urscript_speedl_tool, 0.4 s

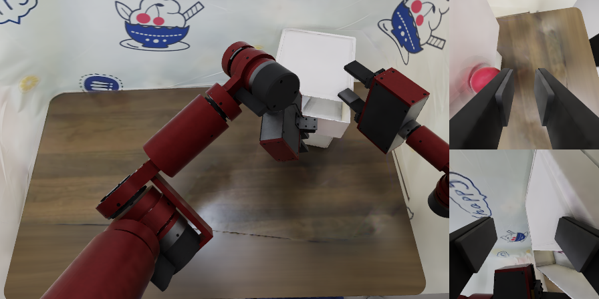R 242 561 413, -50 18 84, 9 98 -16, 66. L 143 635 314, 48 87 -7, -14 0 -99, 22. Camera 831, -3 91 42, 100 3 0

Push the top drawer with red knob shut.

speedl(in_tool([0.000, 0.000, 0.000, 0.00, 0.00, 0.00]), a=5) # right
rq_move(37) # right
speedl(in_tool([0.003, -0.047, 0.002, 0.02, 0.00, -0.04]), a=5) # left
rq_move(183) # left
